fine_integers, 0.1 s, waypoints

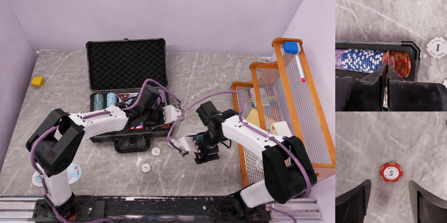R 197 -176 45, -12 34 -93, 93 36 1, 54. L 323 -33 78, 29 -68 -67, -95 -11 -31, 3. Camera -166 1 953, 52 -5 -86, -1 -100 5
19732,-17571,4455,-15983,-23278,-3087,5372,32346,-3255,7792,18471,-18802,10848,275

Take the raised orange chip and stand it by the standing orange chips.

19720,-17541,4449,-15958,-23281,-3089,5355,32346,-3102,6960,18179,-18939,10765,665
